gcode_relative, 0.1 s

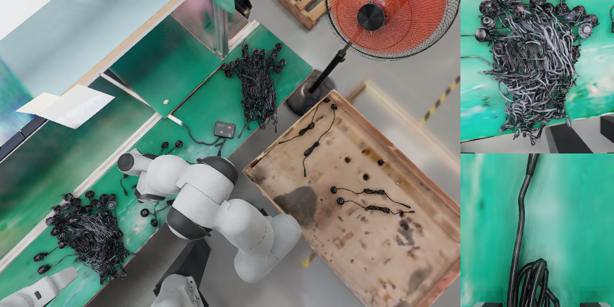R 527 8 160, 0 -1 -100, 99 14 0, 46. L 307 397 453, 4 -3 -100, 0 -100 3, 78. Camera 226 -239 1246, 13 -10 -99, -59 -81 0

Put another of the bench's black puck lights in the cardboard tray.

T1 G91 G1 X0.0 Y0.0 Z0.0 A0.0 B0.0 C0.0 S47.6
